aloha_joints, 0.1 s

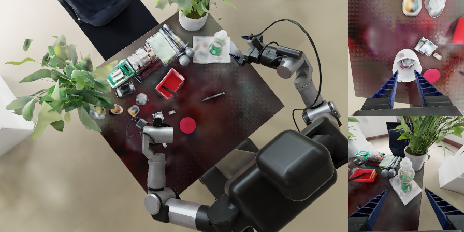R joints -4 -32 -15 -111 -50 56 -108, 473 -341 205, 82 22 -53, 26 -97 0, 103. L joints -41 43 -33 -94 49 94 34, 391 225 101, 10 3 -99, 26 -96 0, 48. Camera 325 175 1415, 6 -5 -100, -64 -77 0
[-0.712, 0.754, -0.577, -1.634, 0.847, 1.638, 0.600, 0.46, -0.066, -0.564, -0.269, -1.938, -0.880, 0.976, -1.882, 0.99]

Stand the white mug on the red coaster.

[-0.723, 0.780, -0.551, -1.717, 0.883, 1.710, 0.559, 0.54, -0.066, -0.564, -0.269, -1.938, -0.880, 0.976, -1.882, 1.00]
